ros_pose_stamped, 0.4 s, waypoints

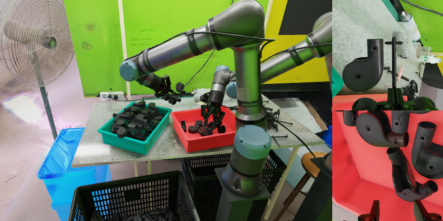R 291 270 82, -58 34 -75, 5 -90 -44, 48. L 491 438 196, 41 -71 -57, 29 -50 82, 5. Camera -499 608 644, 86 -13 -50, -14 -99 1
right_pose: {position: {x: 0.2914, y: 0.2695, z: 0.0825}, orientation: {x: -0.930, y: -0.091, z: 0.289, w: 0.208}}
right_gripper: {position: 0.0481}
left_pose: {position: {x: 0.4906, y: 0.4379, z: 0.1965}, orientation: {x: 0.857, y: 0.231, z: 0.117, w: 0.446}}
left_gripper: {position: 0.0048}

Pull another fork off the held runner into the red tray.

right_pose: {position: {x: 0.3277, y: 0.2572, z: 0.1542}, orientation: {x: -0.931, y: -0.106, z: 0.274, w: 0.216}}
right_gripper: {position: 0.0479}
left_pose: {position: {x: 0.4908, y: 0.4381, z: 0.1966}, orientation: {x: 0.857, y: 0.231, z: 0.117, w: 0.446}}
left_gripper: {position: 0.0003}
